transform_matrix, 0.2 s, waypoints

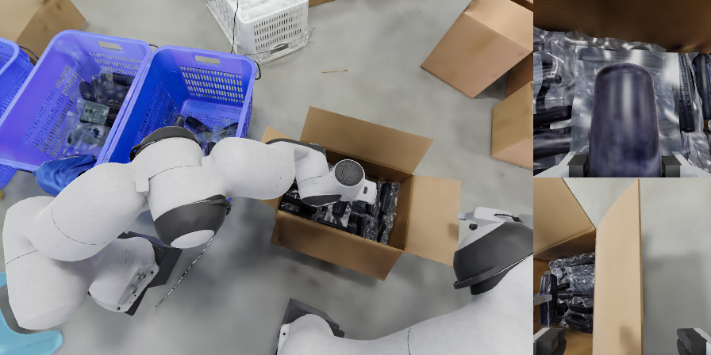R 495 -631 289, 10 60 -80, 4 -80 -59, 78. L 470 -269 196, 15 -20 -97, 5 -98 21, 46. Camera 154 -103 1036, 31 12 -94, 38 -93 0
right matrix: 0.994 0.041 0.100 0.495 -0.027 -0.803 0.595 -0.631 0.104 -0.594 -0.797 0.289; gripper: 0.078
left matrix: 0.987 0.052 0.154 0.470 0.083 -0.976 -0.199 -0.269 0.140 0.209 -0.968 0.196; gripper: 0.046

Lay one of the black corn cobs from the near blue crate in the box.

right matrix: 0.994 0.041 0.101 0.495 -0.027 -0.803 0.596 -0.631 0.105 -0.595 -0.797 0.289
left matrix: 0.987 0.056 0.153 0.473 0.086 -0.976 -0.198 -0.300 0.138 0.208 -0.968 0.179; gripper: 0.039
